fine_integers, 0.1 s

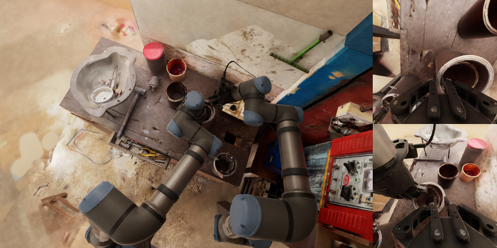R 657 -193 257, 19 58 -79, 94 -34 -3, 24. L 569 -133 185, -4 -13 -99, 94 -34 0, 18. Camera 291 -17 1248, 26 -4 -97, -15 -99 0
65672,-19309,25661,-21824,-15103,-7135,2366,56927,-13316,18523,25064,17499,-1689,1840

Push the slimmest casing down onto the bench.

65673,-19311,25671,-21820,-15106,-7135,2400,56927,-13316,18524,25047,17497,-1683,325
